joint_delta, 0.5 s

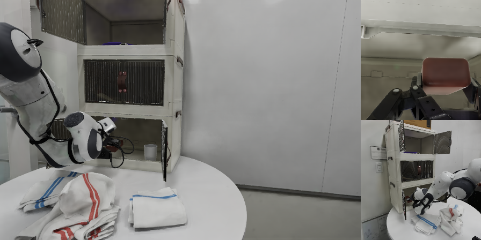R joints 18 88 -18 -55 6 199 17, 886 135 90, 86 4 -51, -6 100 -1, 56. Camera 47 -354 347, 98 16 -12, 16 -99 3

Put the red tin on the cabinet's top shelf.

R532263523109468594502459
